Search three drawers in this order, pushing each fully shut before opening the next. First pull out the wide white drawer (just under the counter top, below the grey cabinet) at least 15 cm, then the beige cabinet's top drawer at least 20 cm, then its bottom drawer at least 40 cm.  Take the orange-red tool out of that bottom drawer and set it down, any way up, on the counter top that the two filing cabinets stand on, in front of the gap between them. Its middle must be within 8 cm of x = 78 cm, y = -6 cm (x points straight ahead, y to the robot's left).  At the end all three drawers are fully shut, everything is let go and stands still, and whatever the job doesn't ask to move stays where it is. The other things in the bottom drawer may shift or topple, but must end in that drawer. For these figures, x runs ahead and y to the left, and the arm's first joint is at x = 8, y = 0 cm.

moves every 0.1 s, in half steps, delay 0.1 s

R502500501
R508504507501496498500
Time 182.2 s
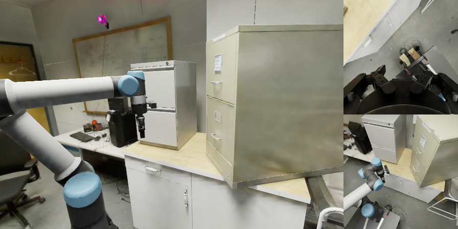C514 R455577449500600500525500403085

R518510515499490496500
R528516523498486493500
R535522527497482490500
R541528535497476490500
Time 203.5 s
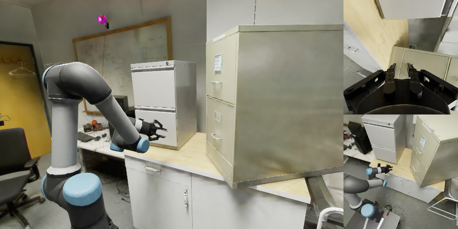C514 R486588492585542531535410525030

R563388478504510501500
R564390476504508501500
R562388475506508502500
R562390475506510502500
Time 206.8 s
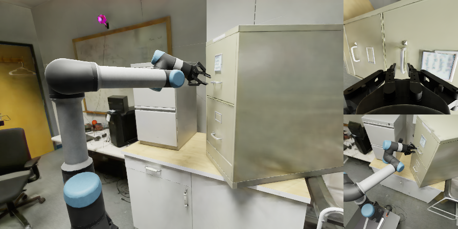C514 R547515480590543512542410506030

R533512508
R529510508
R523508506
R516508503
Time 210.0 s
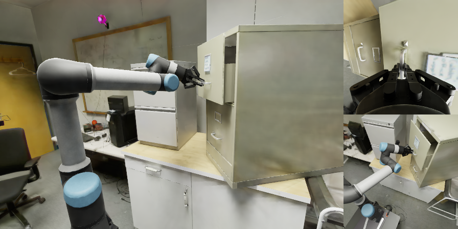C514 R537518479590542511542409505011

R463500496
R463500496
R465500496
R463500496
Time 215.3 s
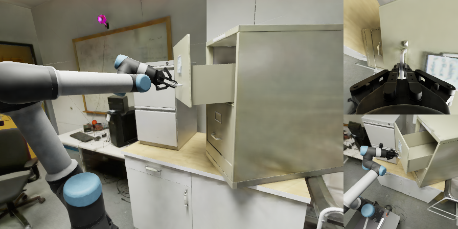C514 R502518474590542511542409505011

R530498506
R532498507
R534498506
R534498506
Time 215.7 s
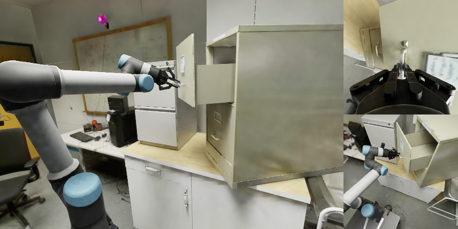C514 R507518475590542511542409505011

R534498506
R534498506
R534498506
R534498506
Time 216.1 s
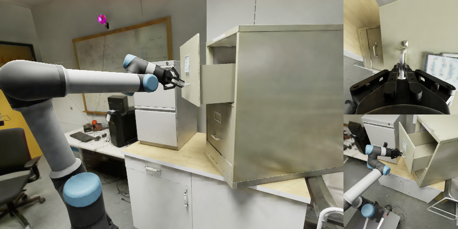C514 R513518476590542511542409505011

R534498506
R536498506
R536498506
R534498506
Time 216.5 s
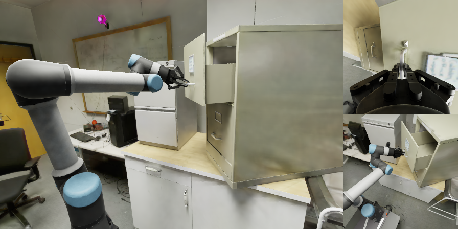C514 R519518477590542511542409505011

R534498506
R534498506
R536498506
R534498506
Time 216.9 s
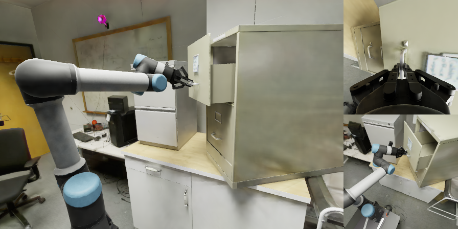C514 R525518477590542511542409505011

R534498506
R534498506
R536498506
R536498506
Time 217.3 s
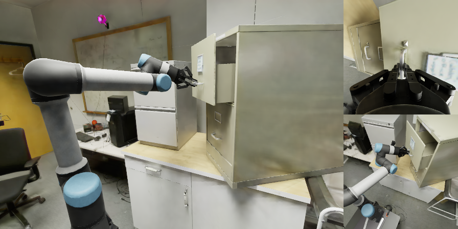C514 R530518478590542511542409505011

R534498506
R534498506
R534498506
R536498506
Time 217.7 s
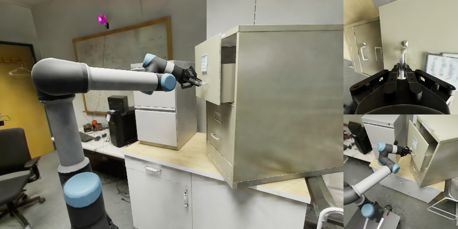C514 R536518479590542511542409505011

R536498506
R534498506
R522498504
R520498503
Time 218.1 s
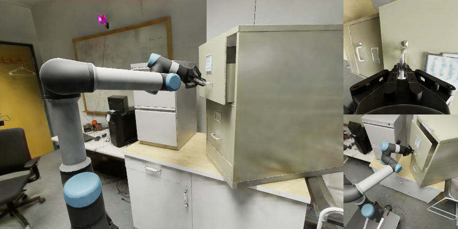C514 R542518480590542511542409505011

R522498504
R526498505
R524498504
R520498503
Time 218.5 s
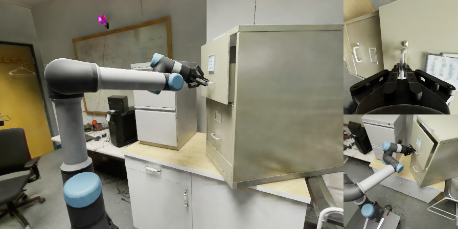C514 R545518480590542511542409505011

R520498503
R518498502
R518498502
R514498503
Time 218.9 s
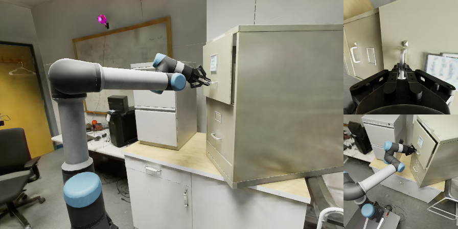C514 R548518480590542511542409505011

R514498503
R512498502
R512498502
R512498502
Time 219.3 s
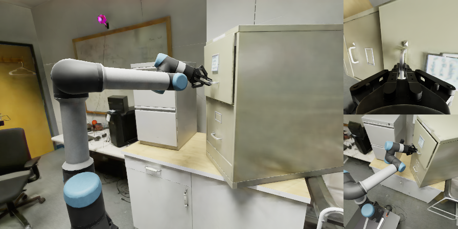C514 R550518481590542511542409505011

R512498502
R510498501
R508498501
R508498501
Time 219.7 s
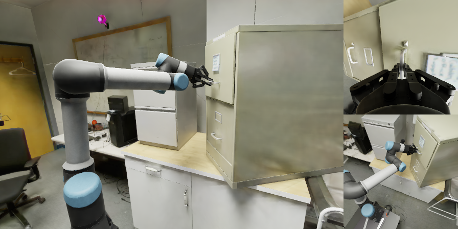C514 R551518481590542511542409505011

R510498501
R510498501
R508498501
R506498500
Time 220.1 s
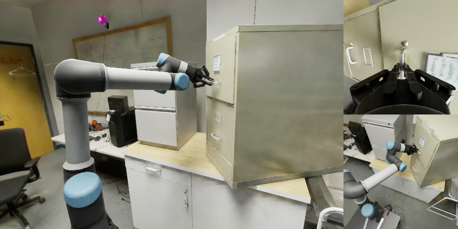C514 R552518481590542511542409505011

R508498501
R508498501
R510498501
R506498500
R506498500
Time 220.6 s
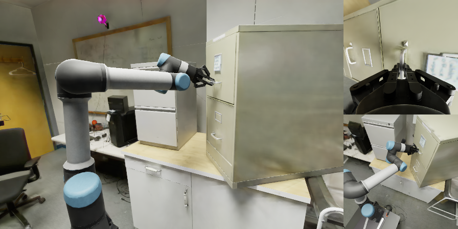C514 R553518481590542511542409505011

R506498502
R506498502
R504498501
hold
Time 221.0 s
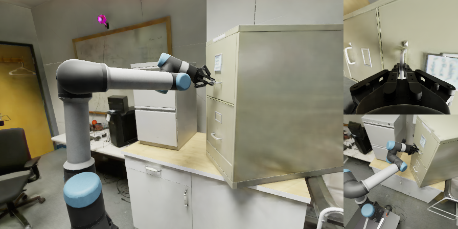C514 R554518481590542511542409505011

hold
R502498501500500500518
R502498501500500500518
R502498501500500500518
R502498501500500500510
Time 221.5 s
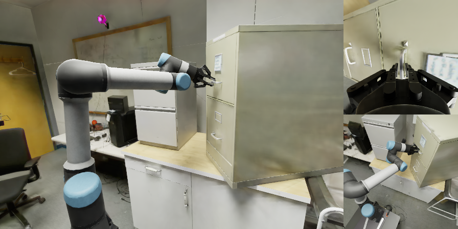C514 R554518481590542511542409505029

hold
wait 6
R484490498
R465478496
R441460492
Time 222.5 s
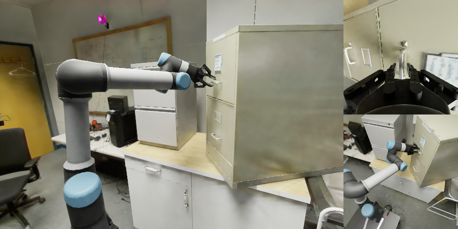C514 R551516481590543511542410505030

R429452490
R431454491
R441462492
R466478494
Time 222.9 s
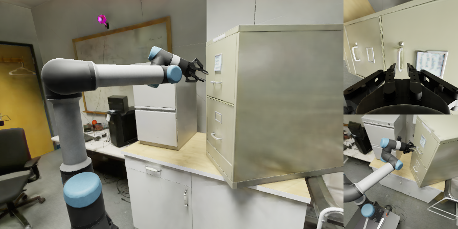C514 R541509480590543511542410505030

R482490496
R496500499
R496500499
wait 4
R503514503
R516550510
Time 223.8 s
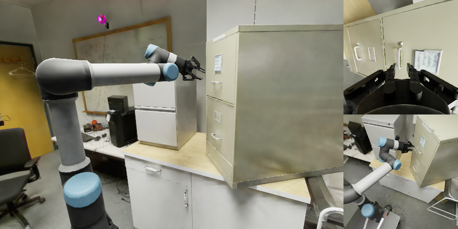C514 R539508479590542511542409505030

R533606520
R544660526499498504500
R544700524
R533724514500500506500
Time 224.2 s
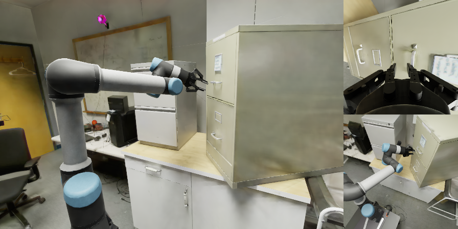C514 R545532483589543511543410506030

R520732503
R503726491500500506500
R490706481
R479674476
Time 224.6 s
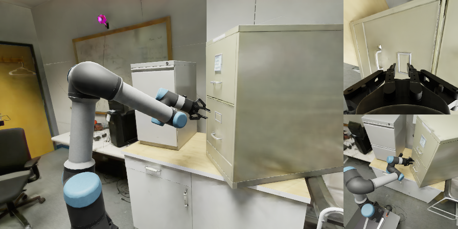C514 R546572482588545511545411505030

R476634477499500504500
R483584483
R494540494
R501514498
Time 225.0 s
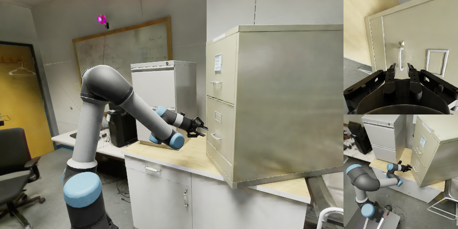C514 R542589479588547511546411505030

R502508501
R502506501
R502506501
R502506501
R502504501
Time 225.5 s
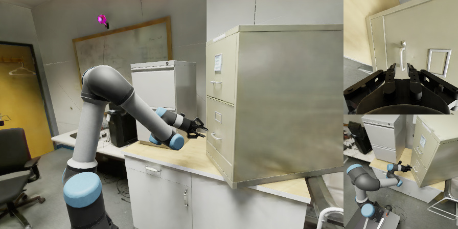C514 R542590479588547511547412505030

hold
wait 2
R512506502
R522510504
R528514504
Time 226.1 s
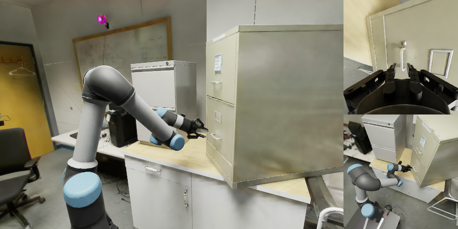C514 R544591479588547511547412506030

R528514504
R528516504
R530516504
R530514504
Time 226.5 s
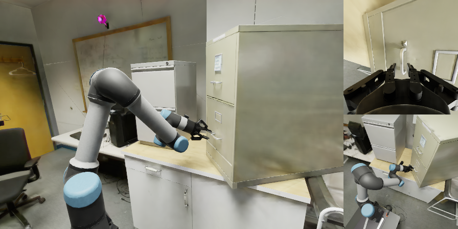C514 R549594480587547511547412506030

R527512503
R518508502
R515506501
R510504501500500500494
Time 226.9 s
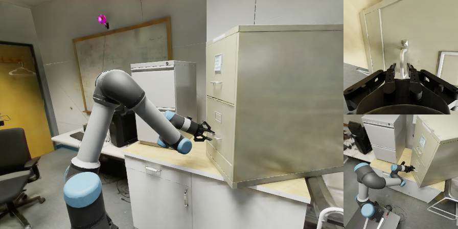C514 R553596480587547511547412506030

R508504501500500500494
R502500501500500500490
R502500501500500500495
R500498500500500500493
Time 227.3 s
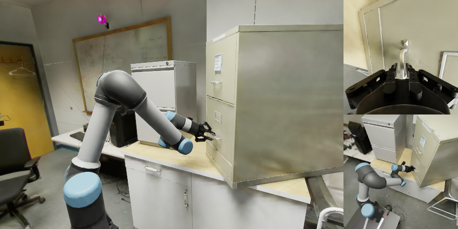C514 R554597480587547511547412506020

hold
R500498500500500500495
hold
R500498500500500500494
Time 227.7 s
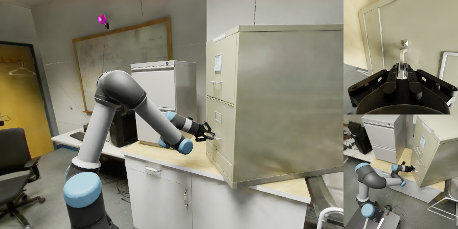C514 R554597481587547511547412506014

hold
R500498500500500500492
R500500500500500500495
R498500499500500500488
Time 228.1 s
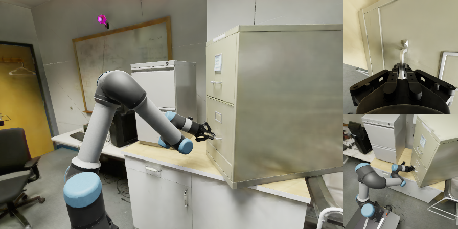C514 R554597481587547511547412506011

R498500499500500500488
R492500499500500500488
R484500497
R474500495
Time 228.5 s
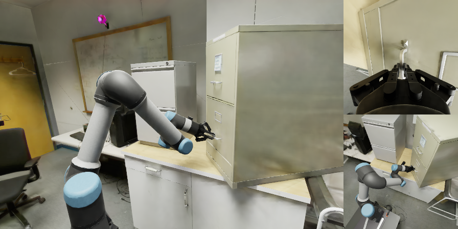C514 R553597480587547511547412506011

R468500495
R466500494
R464500494
R463500496
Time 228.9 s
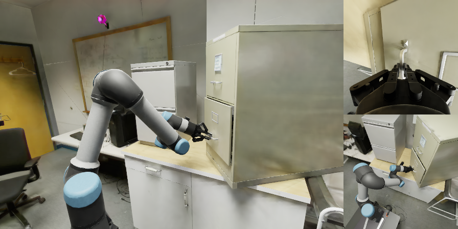C514 R548597480587547511547412506011

R463500496
R466500494
R468500495
R466500494
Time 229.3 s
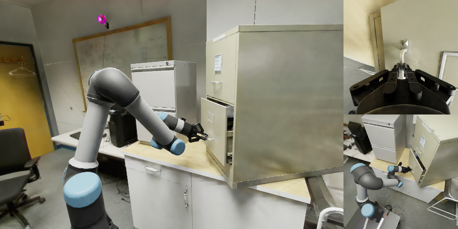C514 R542597479587547511547412506011

R465500496
R463500496
R463500496
R463500496
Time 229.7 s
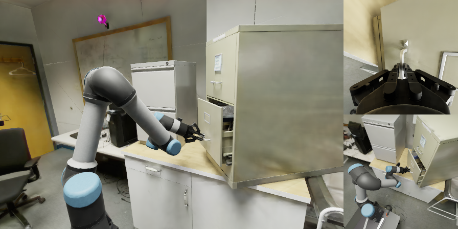C514 R536597478587547511547412506011

R463500496
R463500496
R466500494
R466498494
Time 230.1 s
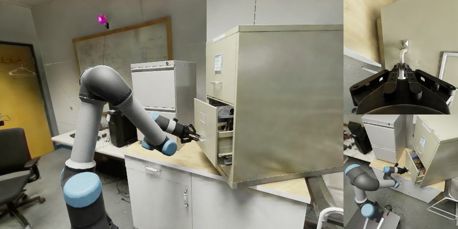C514 R530597477587547511547412506011

R465498496
R463500496
R463500496
R463498496
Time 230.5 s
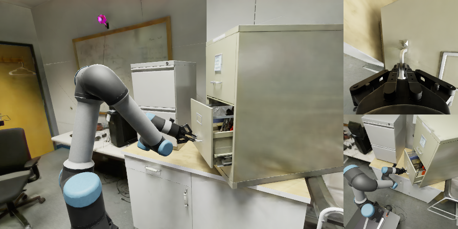C514 R524597477587547511547412506011

R463498496
R463498496
R465498496
R466498494
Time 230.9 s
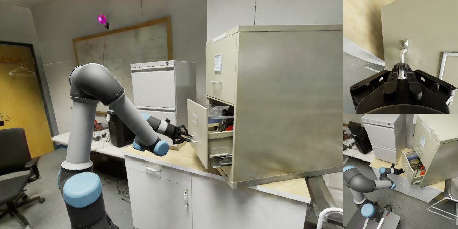C514 R518597476587548511547412506011

R465498496
R465498496
R465498496
R463498496
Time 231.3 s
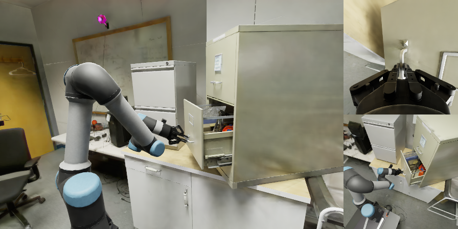C514 R513597475587548511547412506011

R463498496
R463498496
R467498497
R465498496
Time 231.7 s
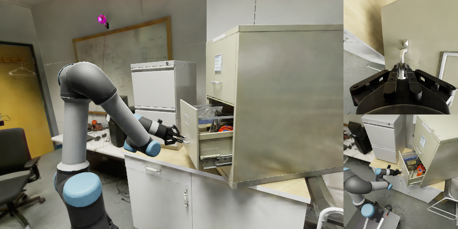C514 R507597474587548511547412506011

R465498496
R463498496
R465498496
R463498496
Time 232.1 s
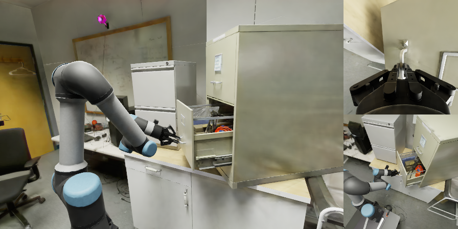C514 R501597474587548511547412506011

R463498496
R463498496
R467498497
R467498497
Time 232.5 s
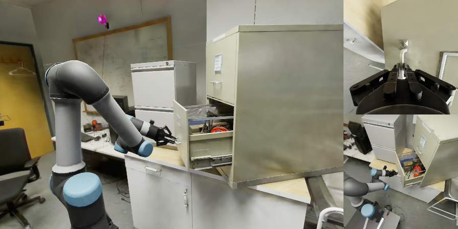C514 R495597473587548511547412506011

R465498496
R463498496
R463498496
R465498496
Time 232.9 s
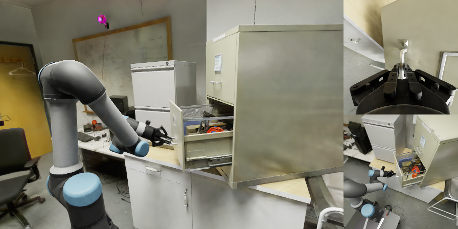C514 R490597472587548511547412506011

R465498496
R463498496
R465498496
R465498496
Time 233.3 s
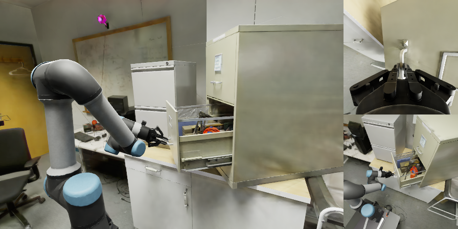C514 R484597471587548511547412506011

R467498497
R465498496
R465498496
R463498496
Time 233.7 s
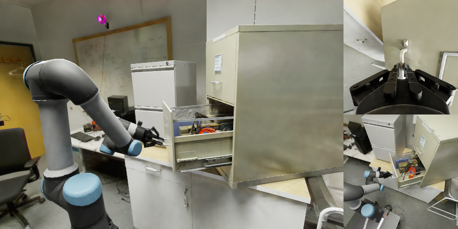C514 R478597471587548511547412506011

R463498496
R463498496
R467498497
R467498497
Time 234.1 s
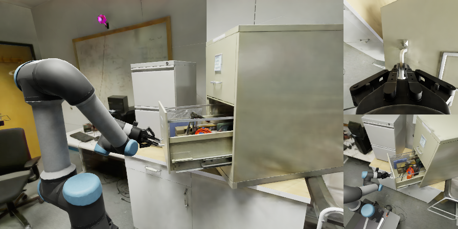C514 R472597470587548511547412506011

R467498497
R463498496
R463498496
R463498496
